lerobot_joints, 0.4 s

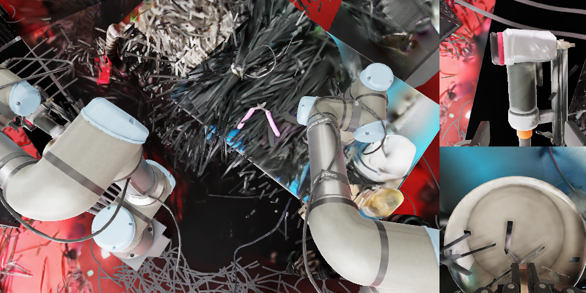R joints -65 -124 -84 -61 92 81, 677 -100 574, 0 1 -100, -84 -55 0, 11. L joints -1 -90 -118 -63 91 2, 138 711 640, 0 0 -100, 100 -5 0, 76. Camera 78 -17 1697, 26 17 -95, 54 -84 0
{"right_j1.pos": -65.3, "right_j2.pos": -123.8, "right_j3.pos": -84.2, "right_j4.pos": -61.2, "right_j5.pos": 91.6, "right_j6.pos": 81.3, "right_grip.pos": 12, "left_j1.pos": -1.0, "left_j2.pos": -90.4, "left_j3.pos": -118.0, "left_j4.pos": -62.9, "left_j5.pos": 91.1, "left_j6.pos": 1.7, "left_grip.pos": 86}

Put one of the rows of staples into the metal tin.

{"right_j1.pos": -65.4, "right_j2.pos": -125.7, "right_j3.pos": -85.4, "right_j4.pos": -58.3, "right_j5.pos": 91.6, "right_j6.pos": 81.2, "right_grip.pos": 0, "left_j1.pos": -1.0, "left_j2.pos": -90.4, "left_j3.pos": -118.0, "left_j4.pos": -62.9, "left_j5.pos": 91.1, "left_j6.pos": 1.7, "left_grip.pos": 86}
